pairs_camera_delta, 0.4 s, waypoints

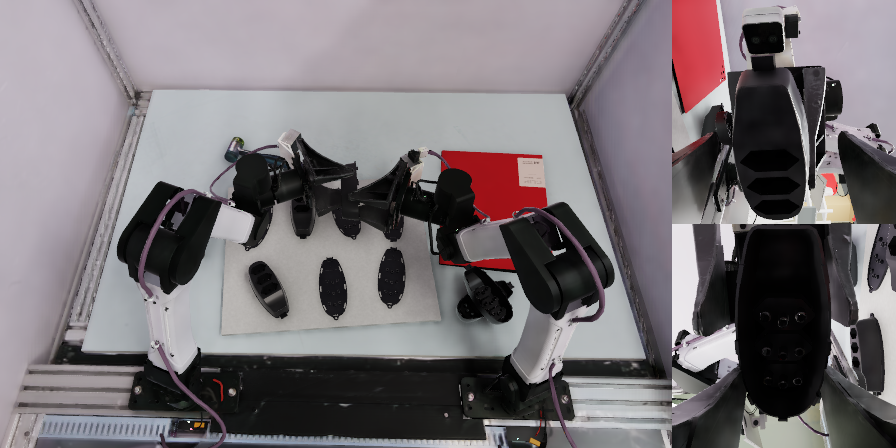R 38 -42 915, -93 -28 22, 4 52 85, 53. L 20 -80 934, 94 -31 16, -1 -48 -87, 87. Camera 945, 0 -49 -87

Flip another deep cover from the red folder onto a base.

R: position x=-1 y=-9 z=+2 rotation rx=+2.2 ry=-0.1 rz=+2.7 grip=-41 | L: position x=+0 y=+0 z=+1 rotation rx=-0.3 ry=-0.1 rz=+0.1 grip=-1
